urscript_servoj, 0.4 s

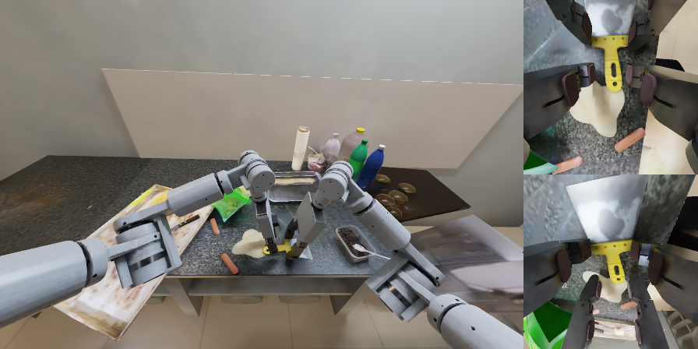R joints 147 -91 45 79 49 -108 -32, 516 -150 18, 3 23 -97, -100 8 -1, 77. L joints -142 -113 151 -61 -42 91 18, 511 -79 41, 1 -24 -97, -100 -4 0, 72. Torso joints 341. Base. Camera 61 1 760, 80 -2 -60, 0 -100 4
servoj([2.5654, -1.5922, 0.7931, 1.3831, 0.8498, -1.8805, -0.5539]) # right
rq_move(61) # right
servoj([-2.4838, -1.9736, 2.6410, -1.0657, -0.7321, 1.5913, 0.3129]) # left
rq_move(75) # left
set_torso([0.341])
set_base([0.000, 0.000, 0.0000])

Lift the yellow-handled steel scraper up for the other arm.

servoj([2.5676, -1.5985, 0.7886, 1.3729, 0.8488, -1.8836, -0.5474]) # right
rq_move(83) # left
set_base([0.000, 0.000, 0.0001])
